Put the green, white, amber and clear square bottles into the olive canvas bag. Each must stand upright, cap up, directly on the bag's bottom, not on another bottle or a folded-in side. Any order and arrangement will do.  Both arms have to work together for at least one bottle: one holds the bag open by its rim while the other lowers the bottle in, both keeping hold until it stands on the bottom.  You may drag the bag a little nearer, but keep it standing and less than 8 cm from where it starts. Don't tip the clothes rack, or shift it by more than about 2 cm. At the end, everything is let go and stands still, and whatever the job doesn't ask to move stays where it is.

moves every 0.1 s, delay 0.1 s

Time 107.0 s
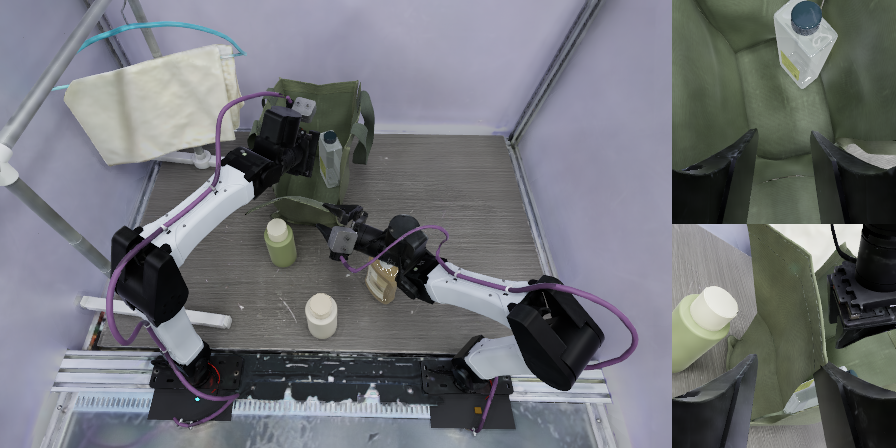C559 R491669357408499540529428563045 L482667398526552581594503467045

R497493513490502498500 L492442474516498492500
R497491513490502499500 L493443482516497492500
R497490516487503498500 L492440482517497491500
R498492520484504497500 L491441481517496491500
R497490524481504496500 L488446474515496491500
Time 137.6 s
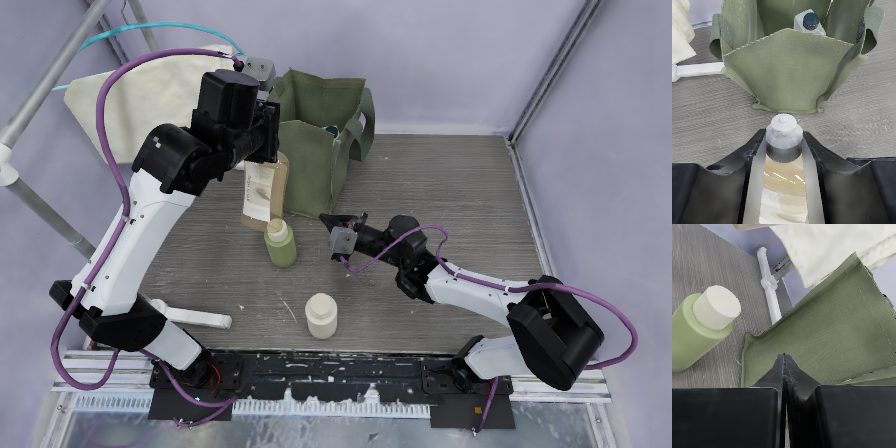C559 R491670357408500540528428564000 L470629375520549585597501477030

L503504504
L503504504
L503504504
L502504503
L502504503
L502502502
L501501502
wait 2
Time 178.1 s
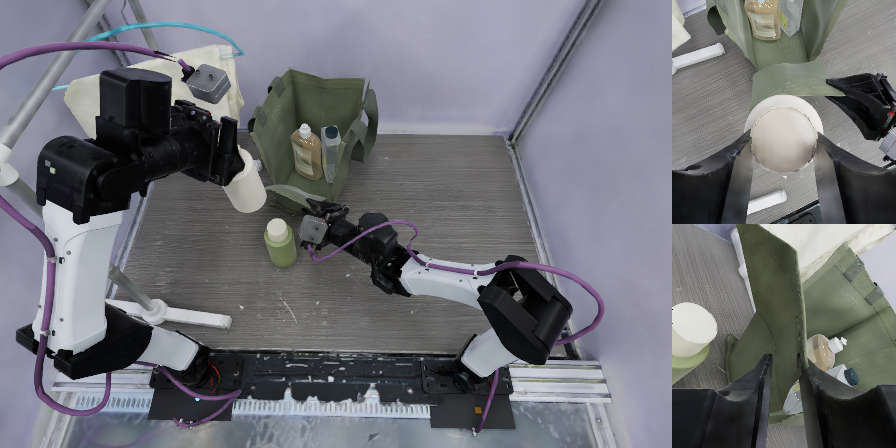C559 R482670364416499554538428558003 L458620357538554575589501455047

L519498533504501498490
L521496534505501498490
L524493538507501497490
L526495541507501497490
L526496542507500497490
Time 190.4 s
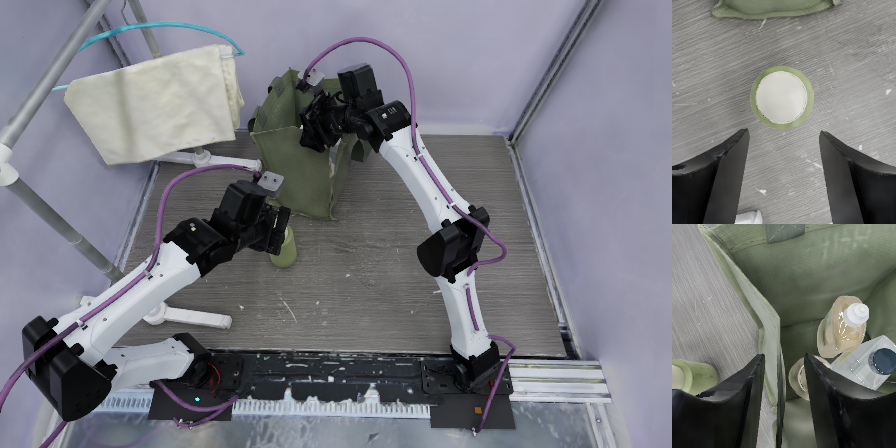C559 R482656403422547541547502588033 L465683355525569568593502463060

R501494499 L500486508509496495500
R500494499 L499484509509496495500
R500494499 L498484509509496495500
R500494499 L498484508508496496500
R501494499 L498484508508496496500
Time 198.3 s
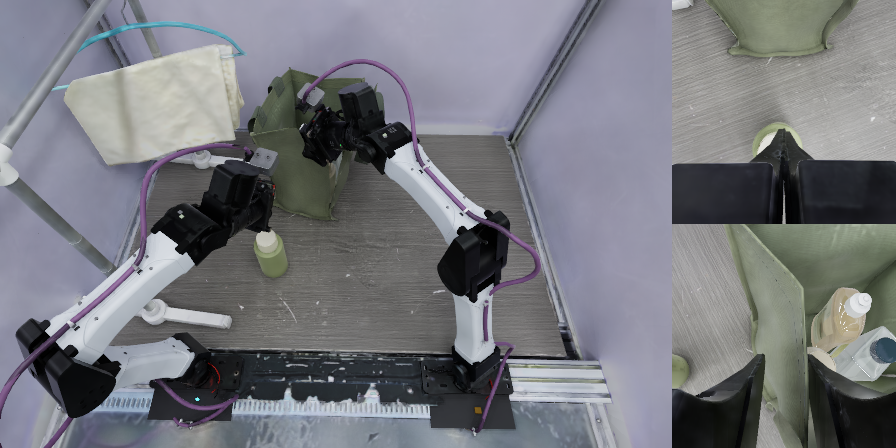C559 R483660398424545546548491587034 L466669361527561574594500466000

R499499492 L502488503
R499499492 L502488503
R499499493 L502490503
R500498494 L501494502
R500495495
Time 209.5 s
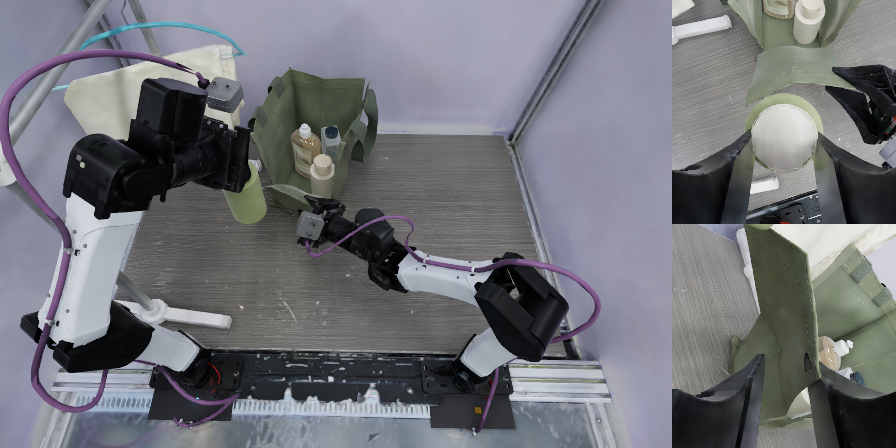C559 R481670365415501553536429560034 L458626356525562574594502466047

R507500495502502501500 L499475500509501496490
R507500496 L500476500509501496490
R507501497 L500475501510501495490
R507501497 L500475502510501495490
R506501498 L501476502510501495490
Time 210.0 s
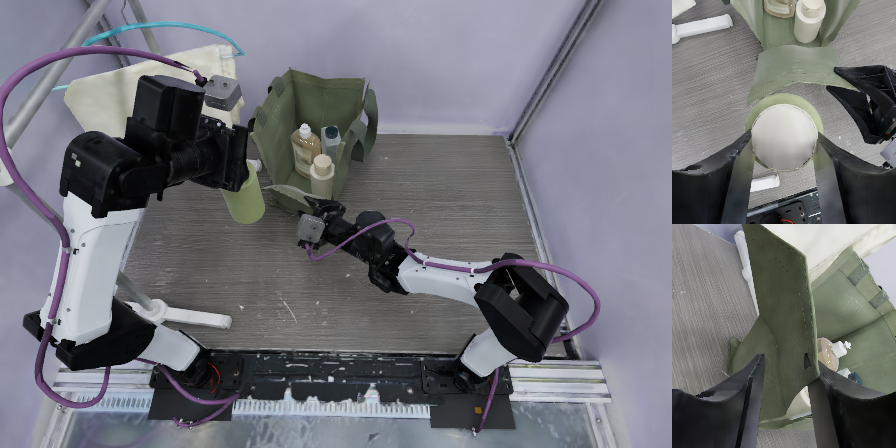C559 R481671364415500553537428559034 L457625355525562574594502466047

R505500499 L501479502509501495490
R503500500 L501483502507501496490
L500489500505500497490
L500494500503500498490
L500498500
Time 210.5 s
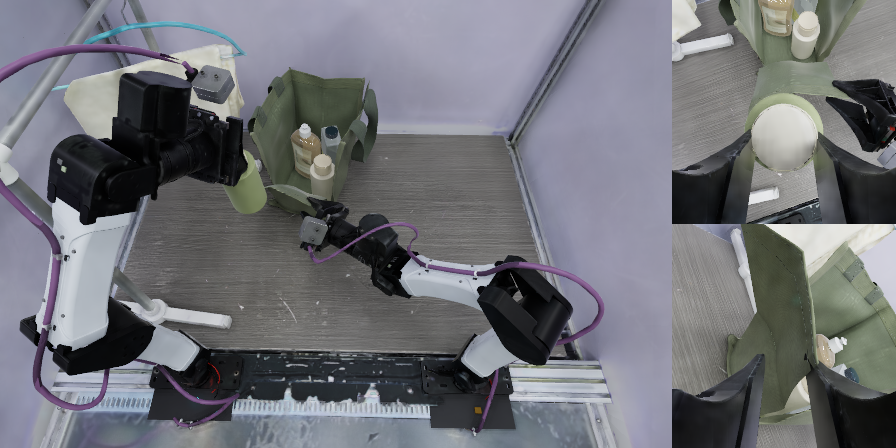C559 R482670364416499554538428558034 L458620356529555579594501465047

hold
L501505501
L501507502497500501490
L501507502497500501490
L501506501
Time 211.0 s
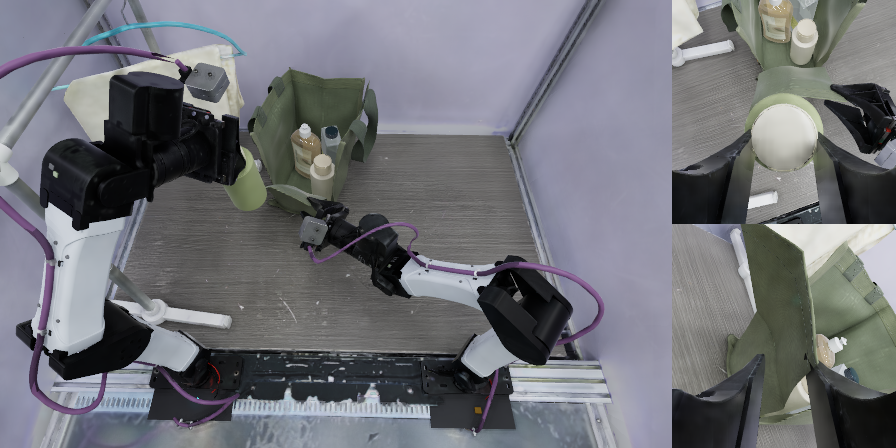C559 R482670364416499554538428558034 L457619355529553580594500465047

L501505501
L501505501
L501505501
L501505501
L500503500
L499502498
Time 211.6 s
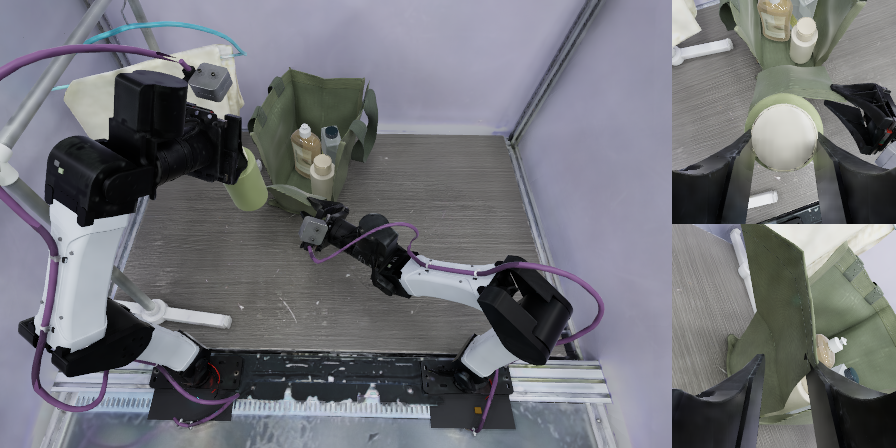C559 R482670364416499554538428558034 L458620356529554579594500465047

L499501498
L499500498
L499499498
hold
L499498499
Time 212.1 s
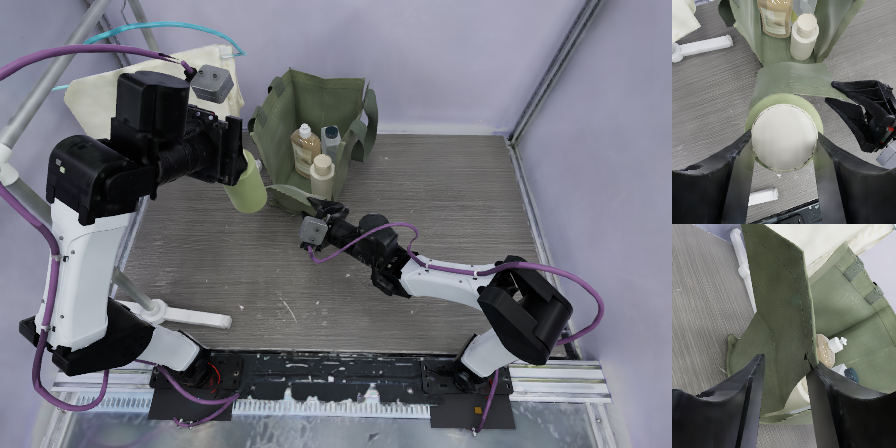C559 R482670364416499554538428558034 L458620356529556578594501465047

L500498500
L500497500
L500497500
R500500500500500500466 L506497514503500499490
R500501500500500500466 L512496527505499499490
R500501500500500500478 L518496540507499498490
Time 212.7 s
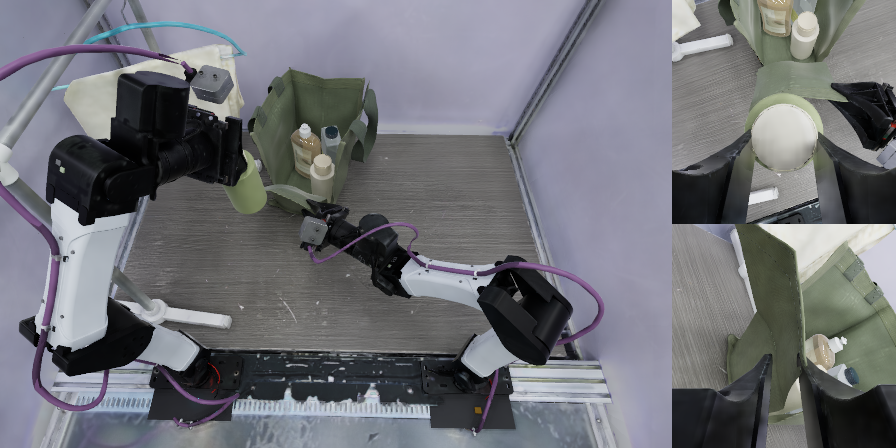C559 R482670364416499554538428558003 L458621357529556578594501465047

L522495550508499497490
L522492553510499497490
L520494552510499497490
L518495550510499497490
L516496549510500497490
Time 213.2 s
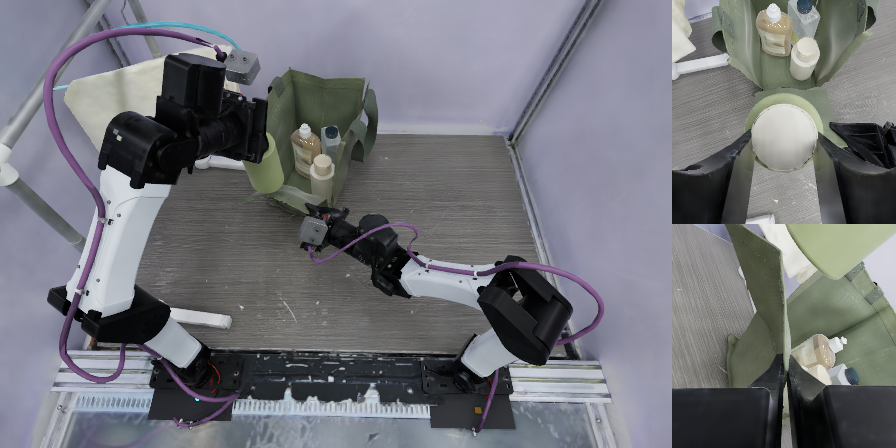C559 R482670364416499554538428558003 L466625374527554580594501467047

L514503547508500497490
L513510547505501498490
L512517546503501499490
L512523544
L511526543501502500490
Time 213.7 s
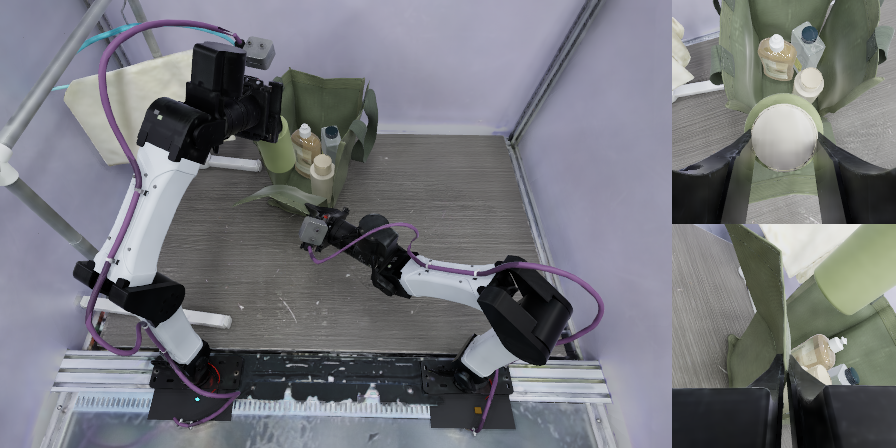C559 R482670364416499554538428558003 L470631390526552581595501469047

L510526541500502500490
L509524541
L509524540501502500490
L508521538502502499490
L507523534501502499490
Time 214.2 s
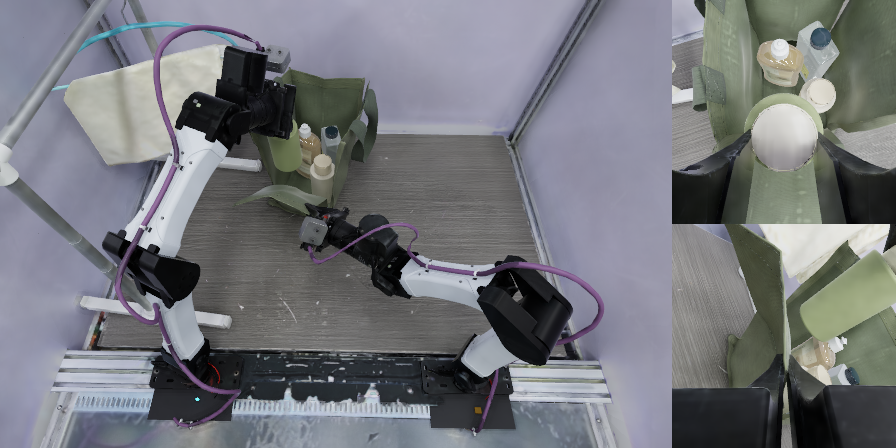C559 R482670364416499554538428558003 L472644402525557578595501469047

L506526532501502499490
L506528529501502500490
L505532523501502500490
L505538518499502500490
L504543514498502500490
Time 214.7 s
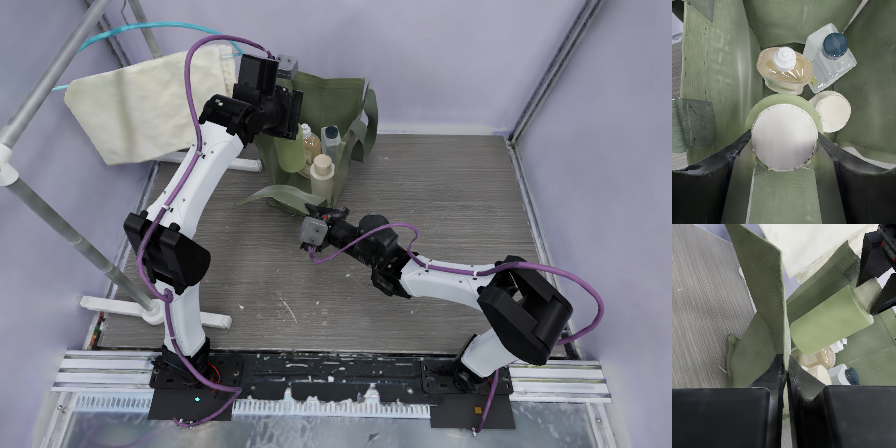C559 R482670364416499554538428558003 L474659412524561576595501469047

L503544512
L502543511500502500490
L502542510
L502535508503501499490
L503529508504501499490
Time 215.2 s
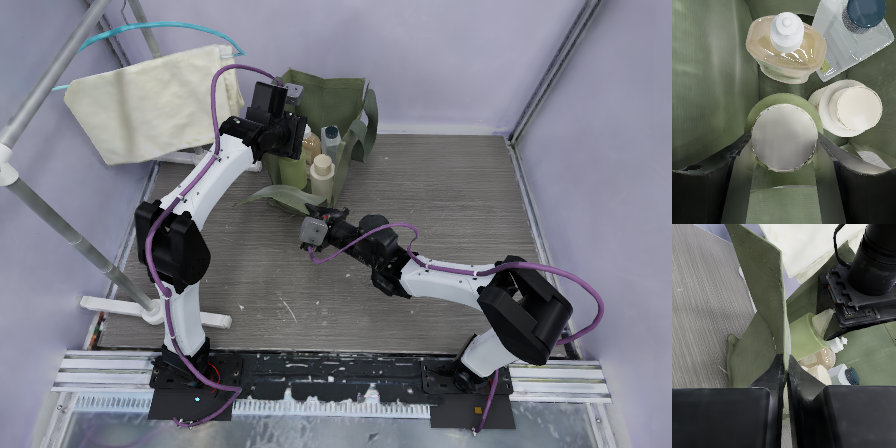C559 R482670364416499554538428558003 L473680414523567571595501469047

L502522507505501498490
L502515507505501498490
L502510506505501498490
L501507505504501499490
L501506504504501499490
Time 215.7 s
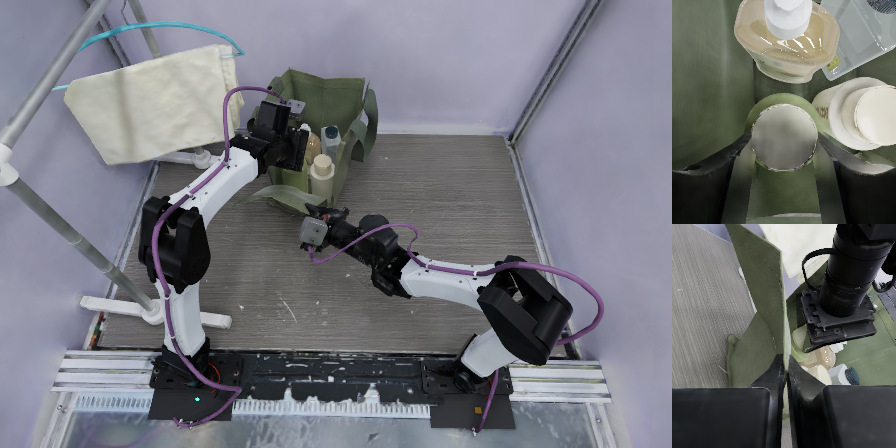C559 R482670364416499554538428558003 L474689415523566572595501469047

L500507502503501499490
L500510501
L500510500
L500508501
L500508501
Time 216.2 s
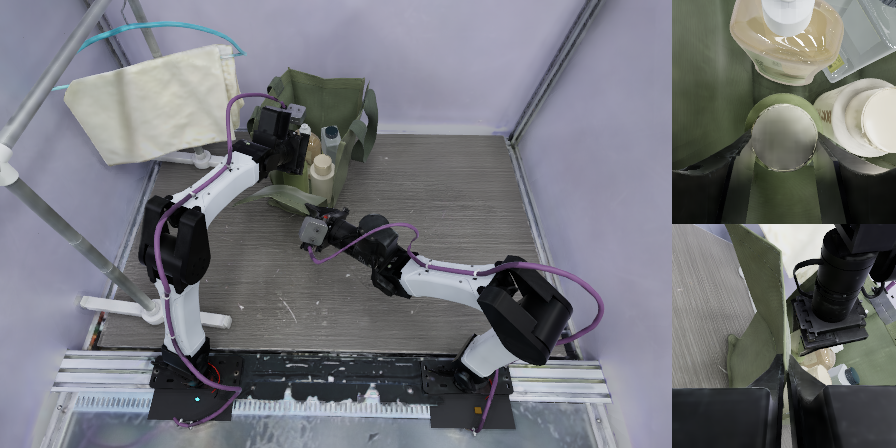C559 R482670364416499554538428558003 L474691416524564573595501469047

L499508500
L499507499
L498507497
L498507497
L498507497
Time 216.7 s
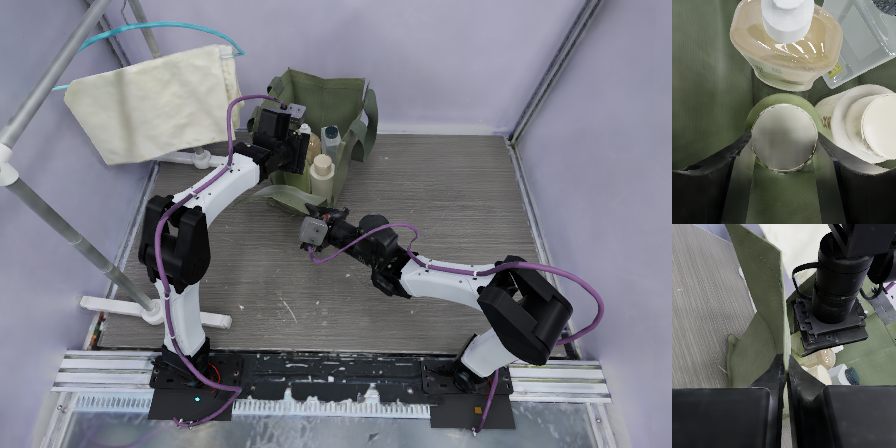C559 R482670364416499554538428558003 L474692416524563574595501469047

L498507497
L498507496
L498507495
L498507495
L498507494497501501490
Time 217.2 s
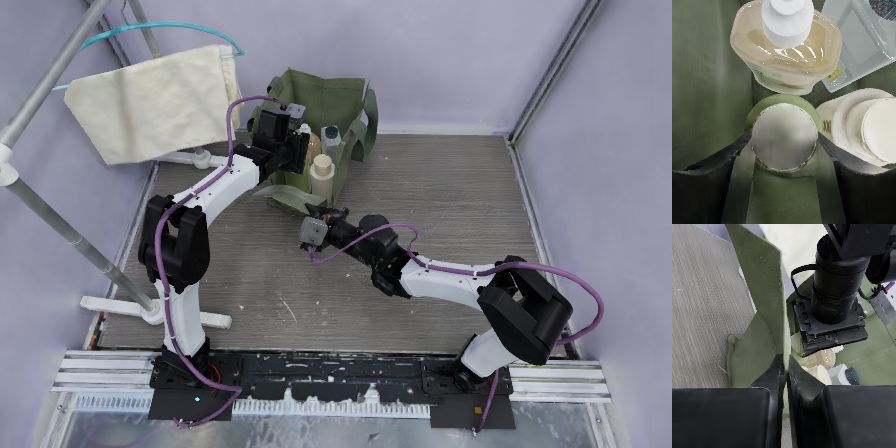C559 R482670364416499554538428558003 L475692417525561575595500468047

L498507494497501501490
L498507494497500501490
L498507494497500502490
L498506495497500501490
L498506495496500501490
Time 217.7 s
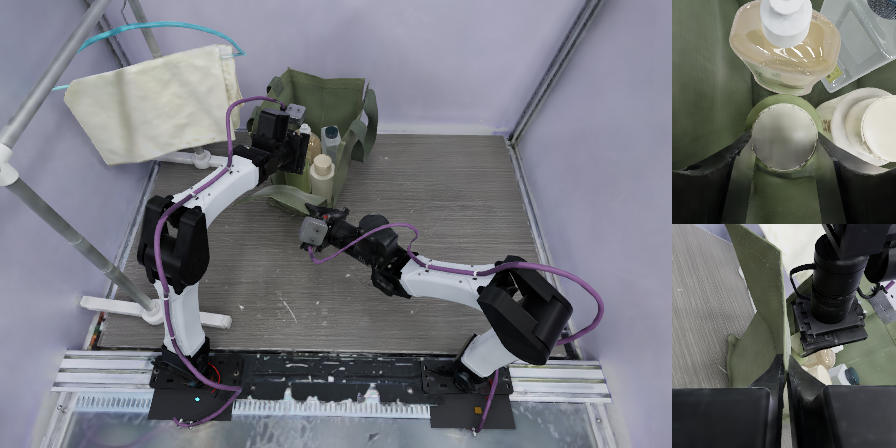C559 R482670364416499554538428558003 L475692417526561575594500467047

L498506495497500502490
L498506495497500501490
L498506495497500501490
L498506495497500501490
L498506495497500501490
L498506495497500501490
L498506495497500501490
L498506496497500501490
L498505496497500501490
L498505496497500501490
L498505497
L499505497
L499504498
L499503499
R500500500500500500537 L499504499499499501515
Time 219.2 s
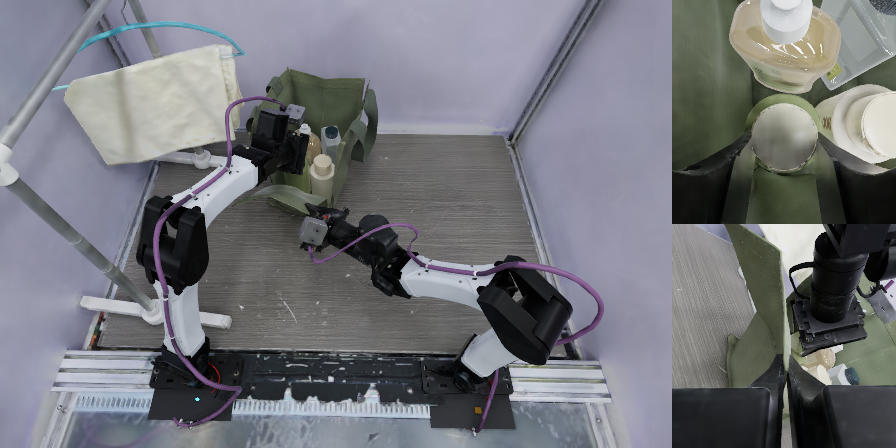C559 R482670364416499554538428558003 L474692416526561575594500467047

R500500500500500500537 L499503499499499501515
R500500500500500500531 L499503499499499501514
L502500503
L503500504
L502500504
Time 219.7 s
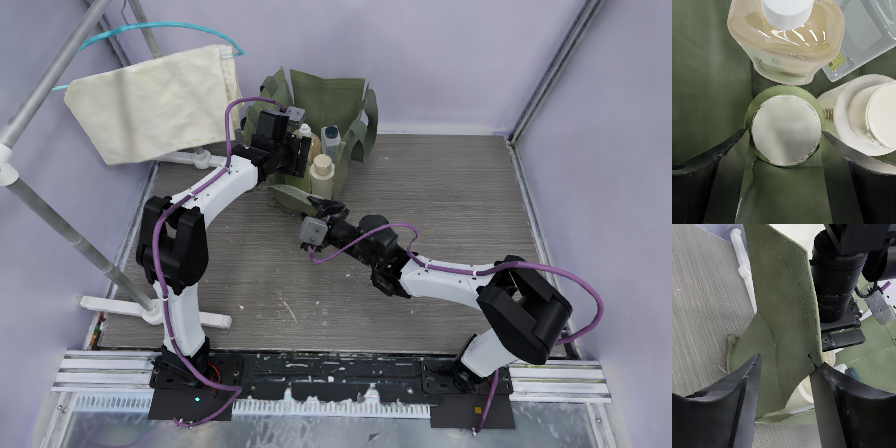C559 R482670364416499554538428558039 L474693415525564573594500467060

L502500504
L502487496
L502473489
L501473489
L503461485
L509444487507500498500
L514425487511500496500
L515422496515500494500
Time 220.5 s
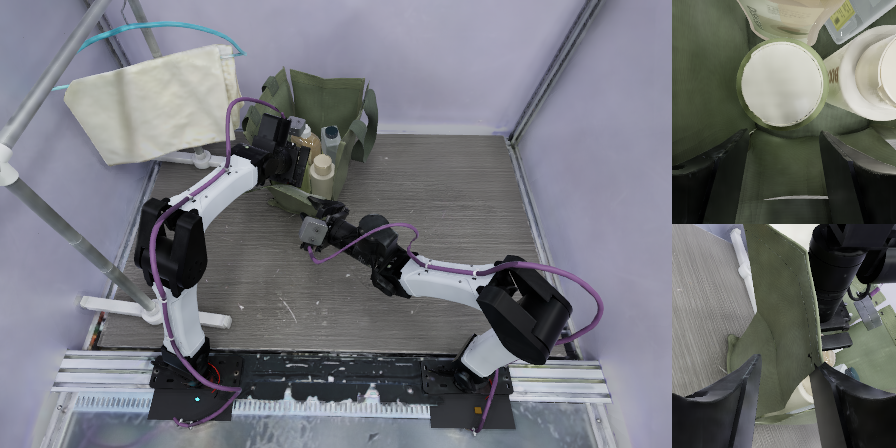C559 R482670364416499554538428558039 L472694405521574564594502466060

L511429504516499493500
L507433502515498493500
L505433497513498494500
L506425491512498494500
L508426496514498493500
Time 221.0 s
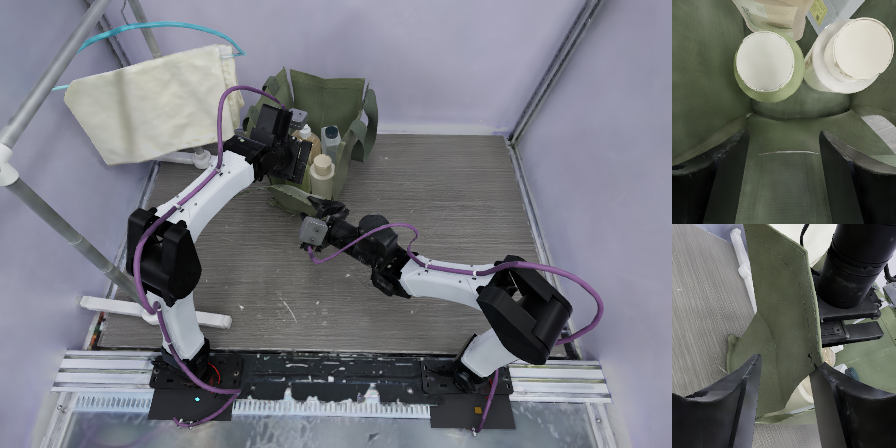C559 R482670364416499554538428558039 L473683400521574564594503466060

L508433500515498492500
R499497505497500500500 L503436497514498493500
R499494509493501499500 L498436492512498494500
R498491513490501499500 L497426488513498494500
R498490512491501500500 L499429493514499493500
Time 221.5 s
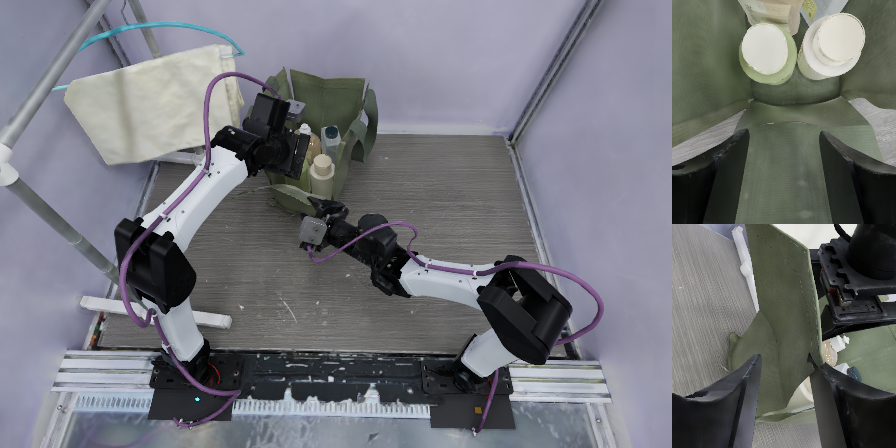C559 R482670365416502555537429559039 L472672395521573565594503466060

R499492508493501501500 L501437497515499493500
R499493509490501501500 L497443492513499493500
R498489514487501501500 L492446484512499494500
R497482521484502501500 L488440477512499494500
R498485517486501501500 L490440483514499493500
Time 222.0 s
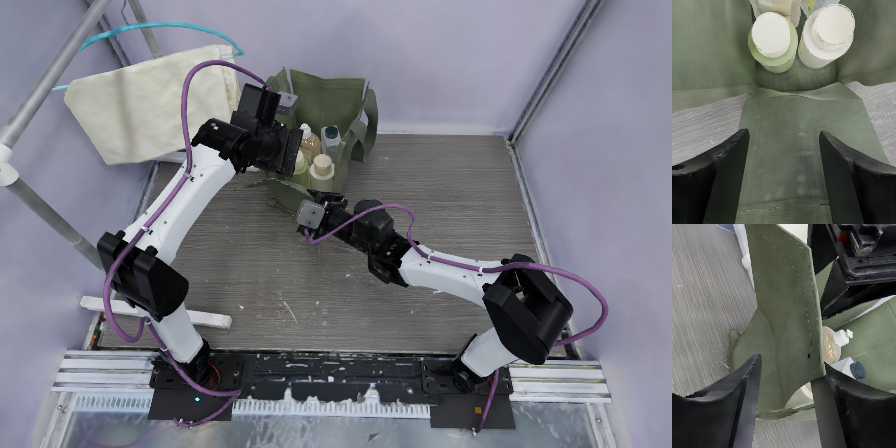C559 R482666370418506557540435564039 L469663389521573565594503466060

R497493516484501500500 L487444481514499493500
R497501515481501498500 L484451479513499494500
R497499520479502498500 L481457473511500494500
R499496516483502499500 L484464479510499495500
R500494516482502500500 L482467478509500495500
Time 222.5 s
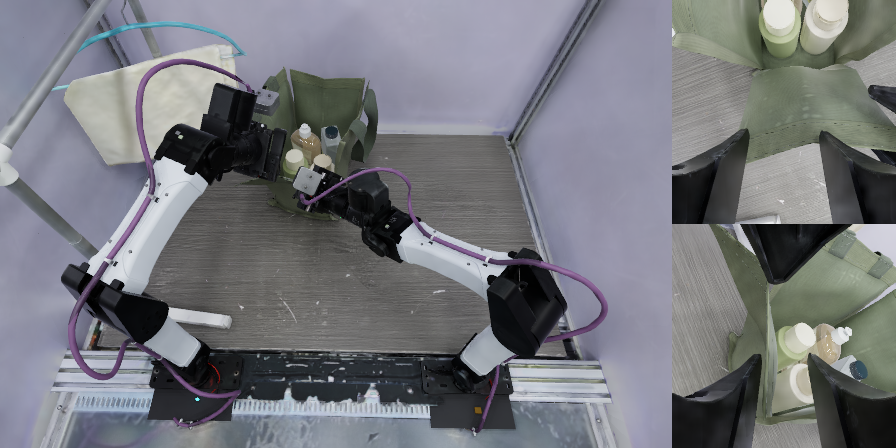C559 R481661378420514558543446572039 L462652377522570568595502468060

R500496516480501499500 L483469478509501495500
R498494520479501499500 L481473475508501496500
R499491525475502500500 L480471473509501495500
R499492527472502499500 L482469474510502495500
R499493530469501500500 L490473485510502495500
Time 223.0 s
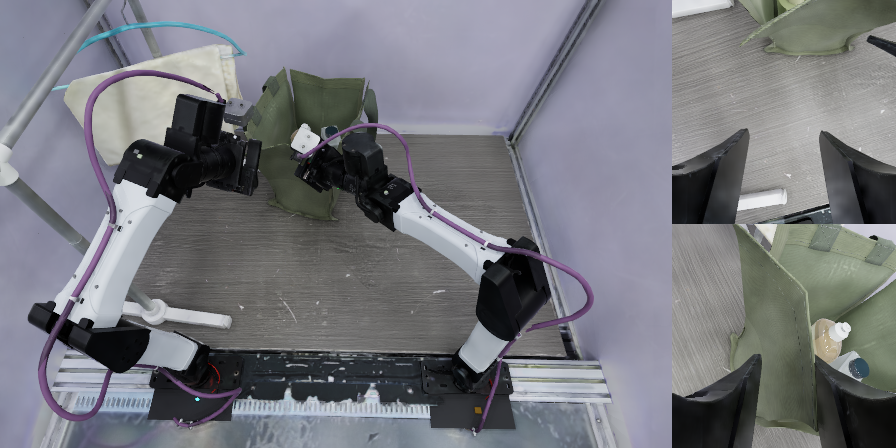C559 R481656386421524557545459579039 L453648367520570569595502470060

R501497530467500500500 L498477496510503496500
R506504528465499501500 L504482505509503496500
R509507525464498502500 L506485509508503496500
R517499508472498504500 L506483509509502496500
R521492491480497505500 L506482510509502496500
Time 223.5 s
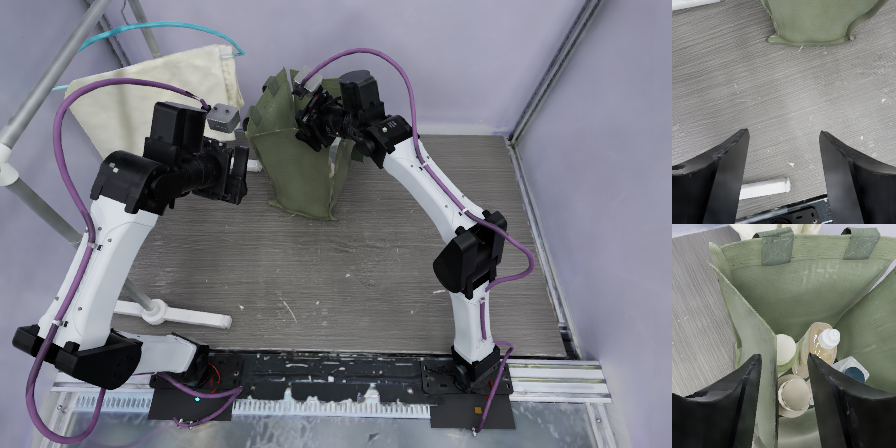C559 R481649406421535550549488586039 L450647362522569569595502469060

R522486477486497505500 L506482510509501496500
R517472475493496506500 L505483510509501496500
R517466476497497506500 L504484509509500496500
R519467478499498505500 L503486507507500497500
R518473480499499504500 L501490504505500498500
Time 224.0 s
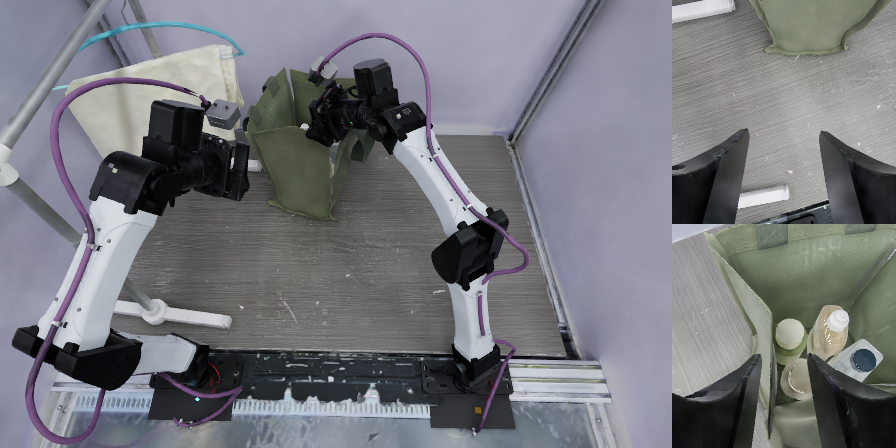C559 R486648403419538545548498588039 L451644364524565572595501467060

R516479483499499503500 L500496502
R514483485498499503500
R513485486498499503500
R514485487
R514482486
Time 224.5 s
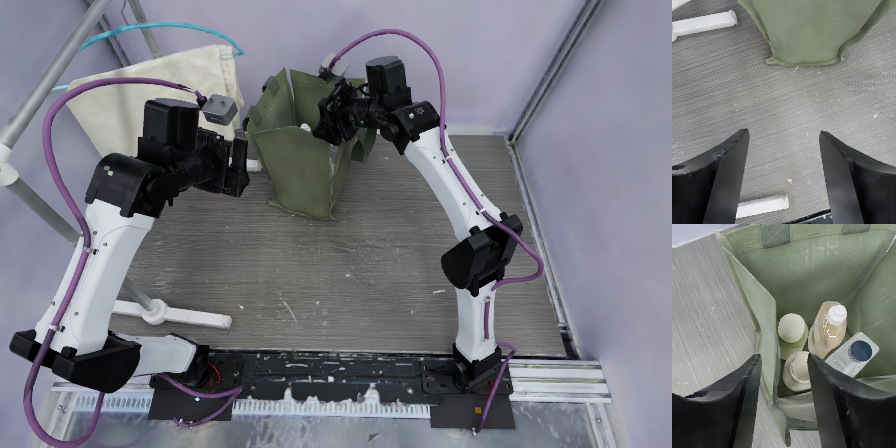C559 R491645400419538544548500588039 L452642365525562574595500468060

R511481487
R509482487
R507485488
R506487489
R506488490
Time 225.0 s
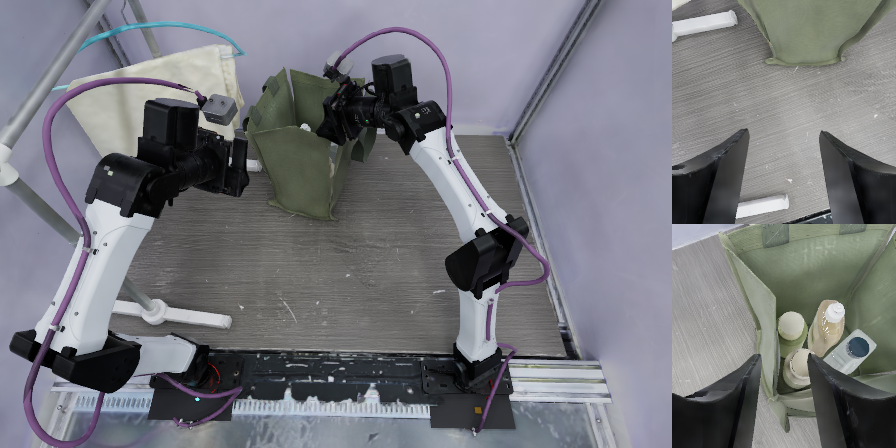C559 R492643399418537544548500588039 L452642365525562574595500467060

R506488490
R506489491
R504491493
R502496497
hold
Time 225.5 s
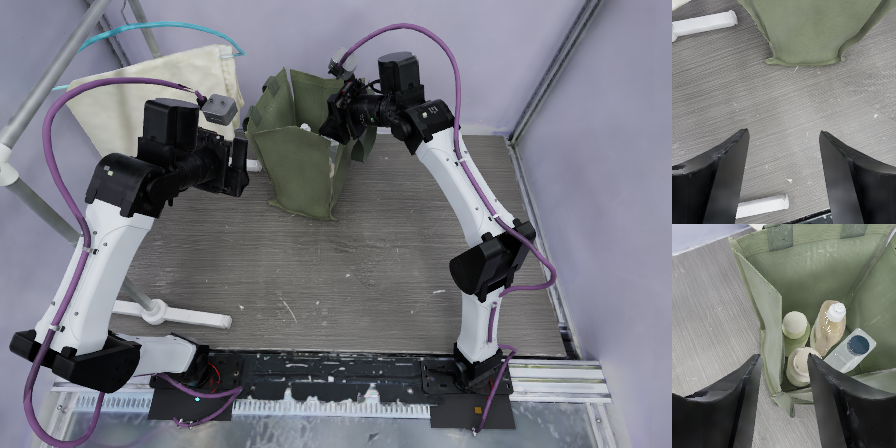C559 R494639396417535544547501588039 L452642365525562574595500467060

R499506502
R499506503
R499505503
R499505503
R499505503
R499504503
R499504503
R499504503
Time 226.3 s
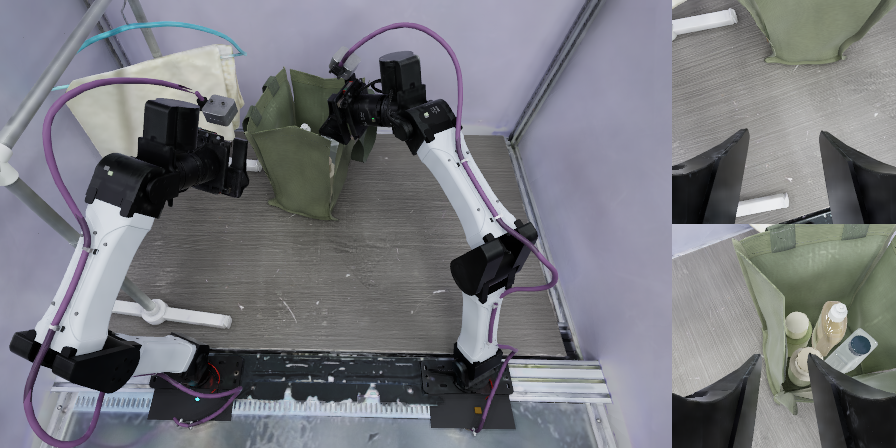C559 R494639396417535544547501588039 L451642364525563574595500467060

R499504503
R499504503
R499502502
hold
hold
R500497500
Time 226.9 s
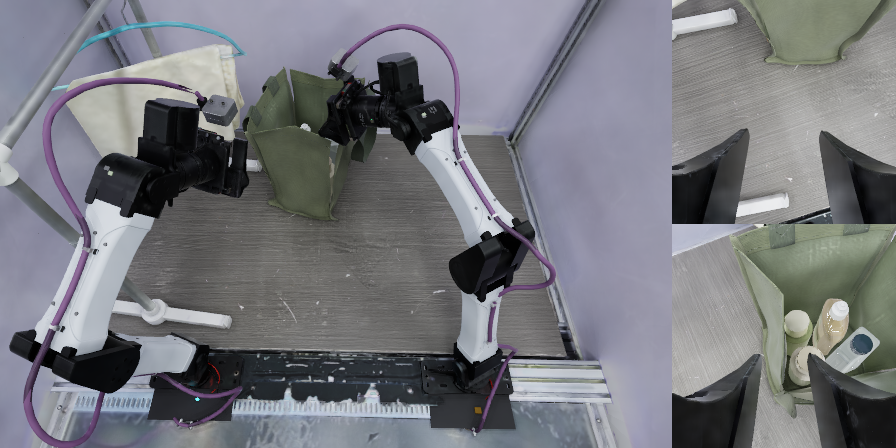C559 R493640397417536543547502588039 L451642364525563574595500467060

R500497500
R500497500
R500497500
R500497500
R500497500
R500497500
R500498500
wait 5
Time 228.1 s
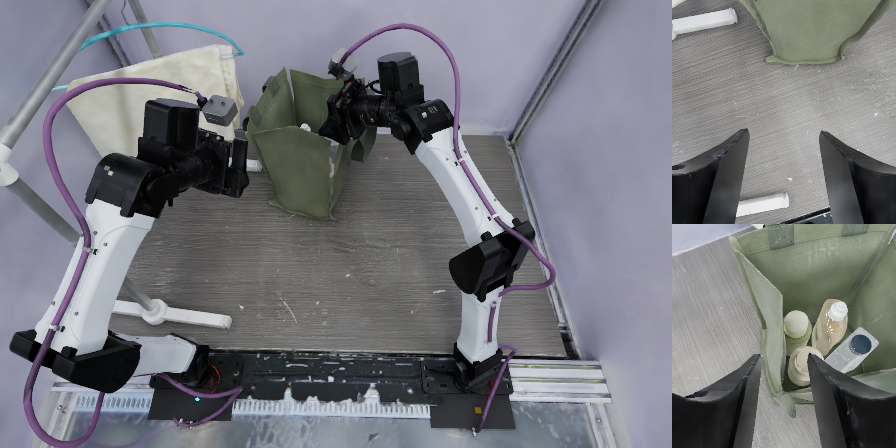C559 R493640397417536544547502588039 L451642364525563574595500467060

done
